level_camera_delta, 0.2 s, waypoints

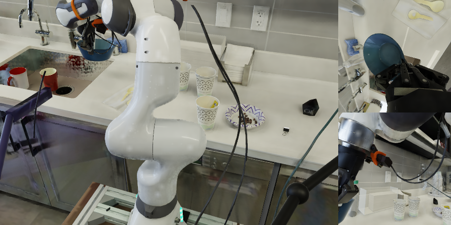R -342 609 1299, -4 96 26, -14 25 -96, 4. Camera 790, 0 58 81, 100 1 0

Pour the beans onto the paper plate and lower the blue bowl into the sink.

R466519515498482496496
